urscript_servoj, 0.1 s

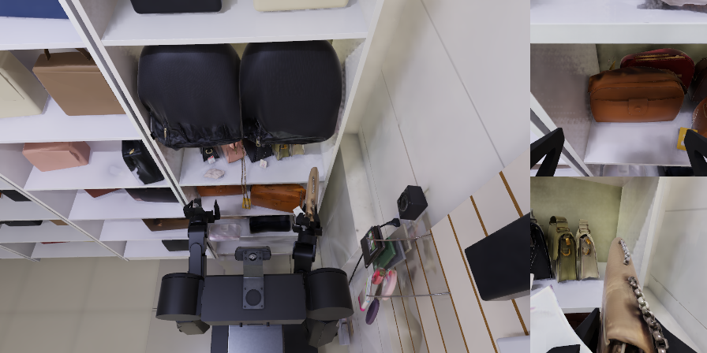R joints 9 1 18 -144 29 -14 46, 320 -193 451, 98 -20 8, -21 -97 13, 35. L joints -2 -5 3 114 5 0 -41, 442 235 263, 94 1 -34, 1 -100 -1, 99. Camera -140 -46 1446, 51 1 -86, -2 -100 -2
servoj([0.1556, 0.0243, 0.3159, -2.5209, 0.5013, -0.2457, 0.8005]) # right
rq_move(166) # right
servoj([-0.0371, -0.0844, 0.0452, 1.9820, 0.0868, -0.0006, -0.7240]) # left
rq_move(2) # left

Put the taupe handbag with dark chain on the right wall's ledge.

servoj([0.2522, 0.0453, 0.2737, -2.5013, 0.4899, -0.3131, 0.7459]) # right
rq_move(255) # right
rq_move(3) # left
